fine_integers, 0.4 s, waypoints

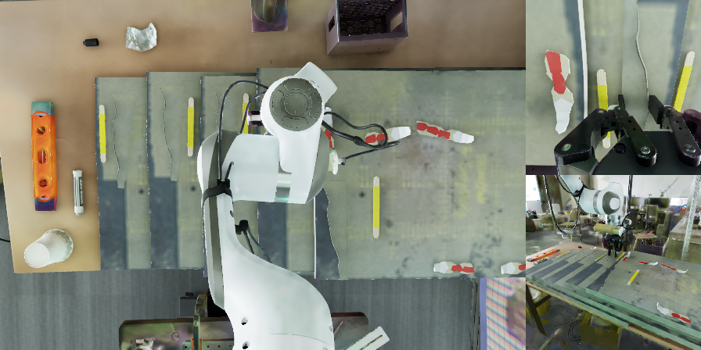R 665 -38 97, -1 0 -100, -4 100 0, 38. Camera 614 9 1046, -6 -1 -100, 2 -100 1
66454,-3755,9698,637,-31300,-28,3796

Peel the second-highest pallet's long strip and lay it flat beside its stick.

66257,-3959,10298,624,-31300,-15,4820
